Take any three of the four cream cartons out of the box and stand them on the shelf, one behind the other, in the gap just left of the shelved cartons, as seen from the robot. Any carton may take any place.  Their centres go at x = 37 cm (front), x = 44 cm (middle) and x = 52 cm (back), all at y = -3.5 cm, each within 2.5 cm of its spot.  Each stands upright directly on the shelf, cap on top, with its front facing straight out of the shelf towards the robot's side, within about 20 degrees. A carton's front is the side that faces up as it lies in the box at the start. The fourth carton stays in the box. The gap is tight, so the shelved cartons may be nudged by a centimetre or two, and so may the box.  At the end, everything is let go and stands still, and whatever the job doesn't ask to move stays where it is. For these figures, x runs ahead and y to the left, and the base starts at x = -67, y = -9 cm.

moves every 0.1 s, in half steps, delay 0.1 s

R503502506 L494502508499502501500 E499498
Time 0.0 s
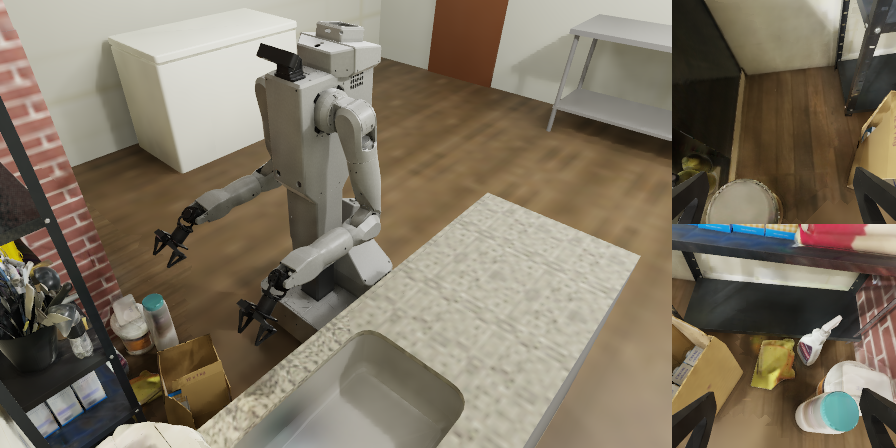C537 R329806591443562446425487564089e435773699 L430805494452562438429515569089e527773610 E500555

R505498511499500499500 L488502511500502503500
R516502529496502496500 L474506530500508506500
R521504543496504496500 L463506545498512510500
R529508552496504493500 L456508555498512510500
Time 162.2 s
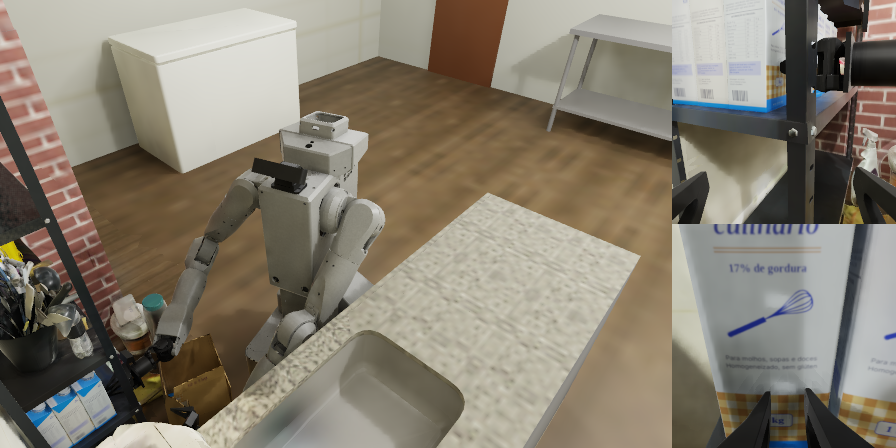C537 R318833466436500423423500564020e373811612 L363852449406479527528501596089e468793497 E500555

R537508542502500499507
R541496550500502500507
R542490542
R535494548502498499520
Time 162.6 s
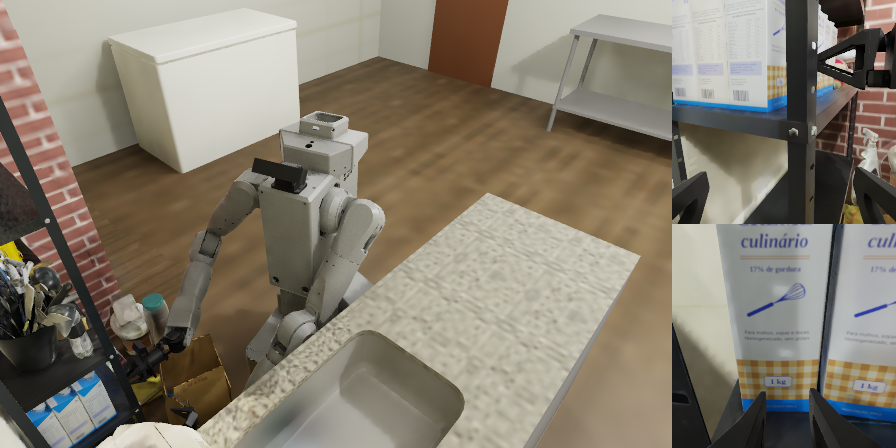C537 R327832474436500423423501564027e373809621 L363852449406479527528501596089e468793497 E500555

R530490546502500499520
R527482540501500502511
R524490533501500502518
R519492527500500500517
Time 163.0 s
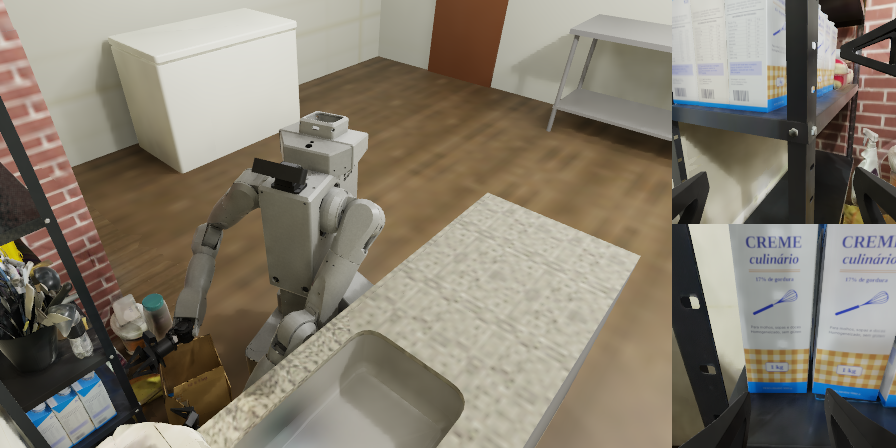C537 R332830481436500423423500564053e374807629 L363852449406479527528501596089e468793497 E500555

R515492522500500500509
R510494517
R509494514
R508496512
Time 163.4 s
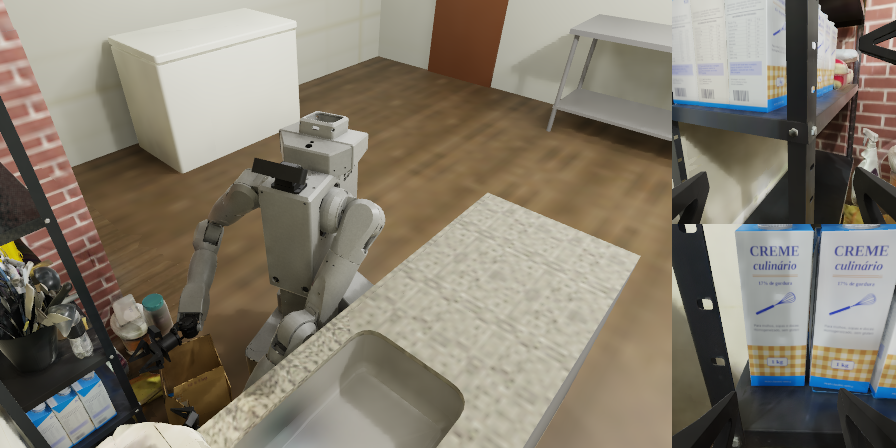C537 R334828484436500423423500564062e374805632 L363852449406479527528501596089e468793497 E500555

R508494512502500499508e518506516
R509490516502500499508e522506519
R509496511500500500505
R513508505
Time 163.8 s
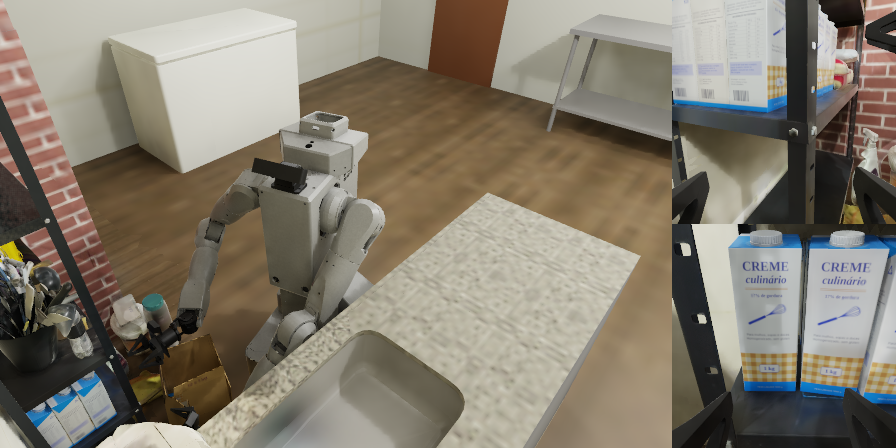C537 R334825487435500424424499565069e375805635 L363852449406479527528501596089e468793497 E500555

R504506500
R500504500
hold
hold
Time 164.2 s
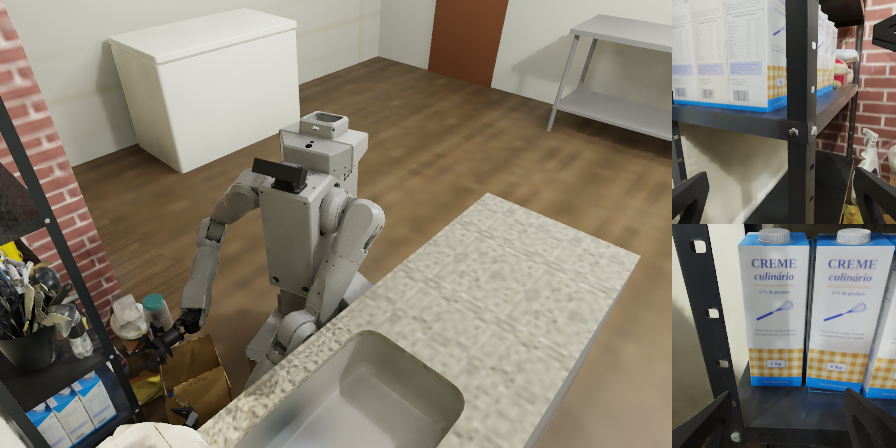C537 R336825487436500423423500564069e376805635 L363852449406479527528501596089e468793497 E500555

hold
hold
hold
hold
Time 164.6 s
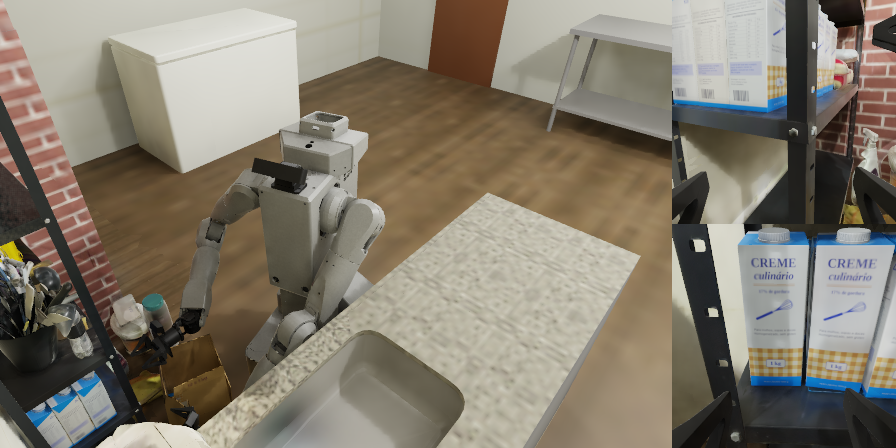C537 R336825487436500423423500564069e376805635 L363852449406479527528501596089e468793497 E500555

hold
hold
hold
hold
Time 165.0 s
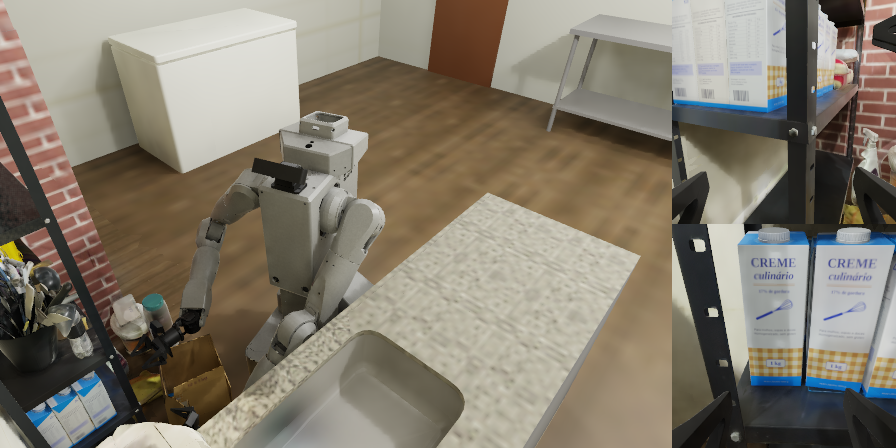C537 R336825487436500423423500564069e376805635 L363852449406479527528501596089e468793497 E500555

hold
hold
hold
hold
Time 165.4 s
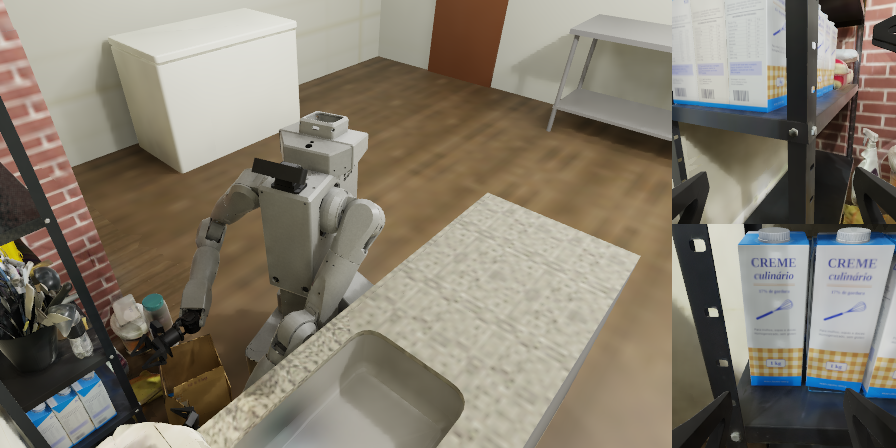C537 R336825487436500423423500564069e376805635 L363852449406479527528501596089e468793497 E500555

done
